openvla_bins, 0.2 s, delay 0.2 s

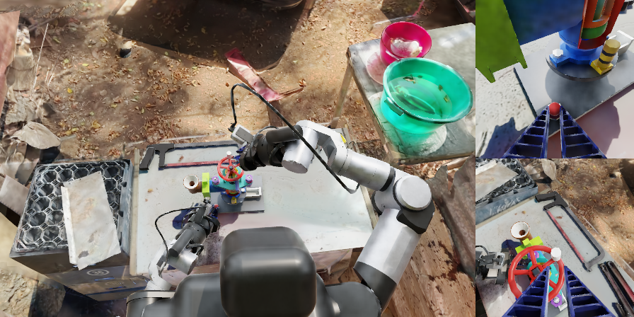R -4 -13 987, -62 4 78, 45 -80 39, 21. L -89 193 1215, 40 -47 79, 89 40 -21, 15. Camera 1204, -2 -44 -90

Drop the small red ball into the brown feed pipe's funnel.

128 128 128 128 128 128 49 125 122 111 128 128 128 9
